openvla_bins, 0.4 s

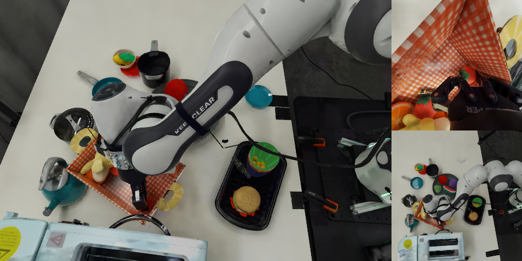R -141 195 689, 7 79 61, 20 58 -79, 39. Camera 731, 0 -46 -89

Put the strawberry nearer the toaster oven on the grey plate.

130 82 93 128 111 97 1
